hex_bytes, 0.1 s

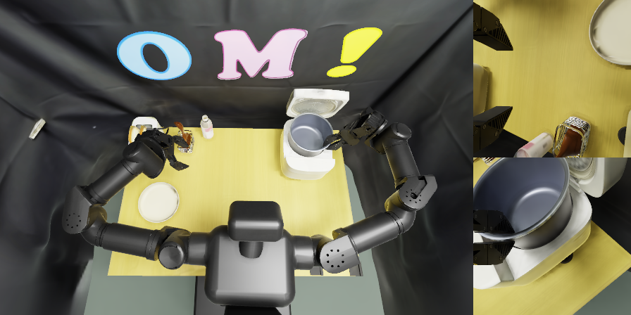R 427 1062 492, -40 92 6, 69 34 -64, 12. L -215 1029 418, 45 89 4, -8 0 100, 90. Camera 1283, 0 93 38, 100 0 0

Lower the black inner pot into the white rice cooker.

80E81F850800800800FFF8008008008008008002C0
